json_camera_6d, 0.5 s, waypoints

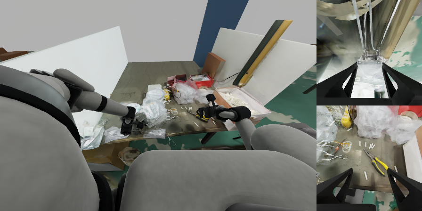R 322 40 630, -14 2 99, 98 -16 14, 89. L -237 186 654, -32 68 65, 9 71 -70, 62. Base. Camera 629, -1 -70 -72
{"right": {"position": [0.322, 0.040, 0.630], "rotation": [-0.157, -0.988, -0.005, 0.978, -0.156, 0.137], "gripper": 0.089}, "left": {"position": [-0.237, 0.186, 0.654], "rotation": [0.942, 0.166, 0.290, 0.090, 0.711, -0.698], "gripper": 0.062}, "base": [0.000, 0.000, 0.000]}

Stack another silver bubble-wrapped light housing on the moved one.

{"right": {"position": [0.322, 0.040, 0.630], "rotation": [-0.157, -0.988, -0.005, 0.978, -0.156, 0.137], "gripper": 0.089}, "left": {"position": [-0.238, 0.186, 0.655], "rotation": [0.941, 0.168, 0.293, 0.089, 0.712, -0.696], "gripper": 0.028}, "base": [0.000, 0.000, 0.000]}
